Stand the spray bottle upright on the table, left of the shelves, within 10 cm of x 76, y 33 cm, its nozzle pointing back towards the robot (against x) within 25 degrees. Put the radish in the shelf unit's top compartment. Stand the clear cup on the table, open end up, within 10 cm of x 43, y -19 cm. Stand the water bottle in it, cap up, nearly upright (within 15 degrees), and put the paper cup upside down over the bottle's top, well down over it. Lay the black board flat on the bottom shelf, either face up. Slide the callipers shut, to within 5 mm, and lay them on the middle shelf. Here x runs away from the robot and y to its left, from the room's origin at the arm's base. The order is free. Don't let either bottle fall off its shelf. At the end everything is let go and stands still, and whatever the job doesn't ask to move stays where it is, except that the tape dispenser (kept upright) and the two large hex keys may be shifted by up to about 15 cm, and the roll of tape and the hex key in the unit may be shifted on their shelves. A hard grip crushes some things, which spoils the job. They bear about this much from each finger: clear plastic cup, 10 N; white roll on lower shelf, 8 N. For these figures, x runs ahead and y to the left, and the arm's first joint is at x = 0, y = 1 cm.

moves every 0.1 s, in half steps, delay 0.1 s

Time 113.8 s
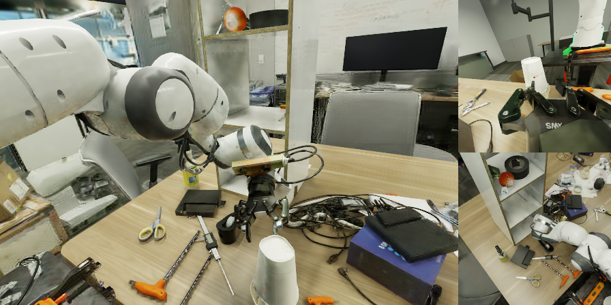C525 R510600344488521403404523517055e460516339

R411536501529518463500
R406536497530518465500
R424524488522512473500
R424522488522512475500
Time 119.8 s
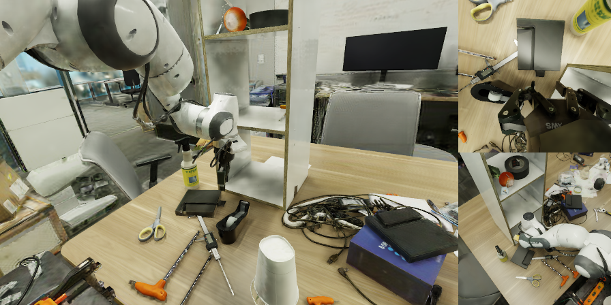C525 R486620434489599502516500599055e449491342

R496496495
R496496495
R499496496
R499496496
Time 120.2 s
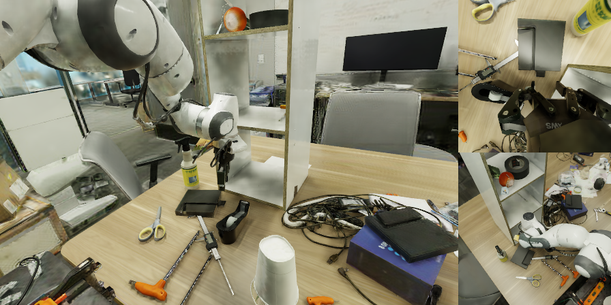C525 R486620434489599501515500599055e449491342

R499496498
R499496498
R495520497
R491544496
R486568495
R487582497
R489572505
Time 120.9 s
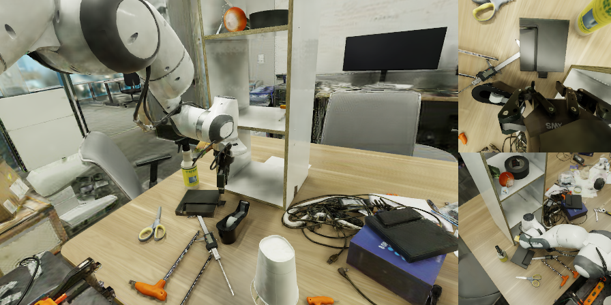C525 R485624432488599499515502599055e449492342

R492566517
R494556522508500498500
R496550524508500498500
R498540523508500498500
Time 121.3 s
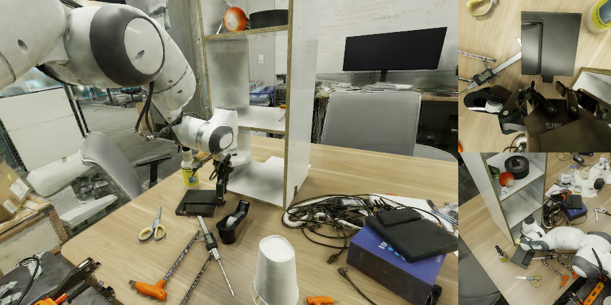C525 R483632430487599498515504599055e449497343

R498536523508500498500
R498534523507500496500
R498534523507500496500
R498532521507500496500
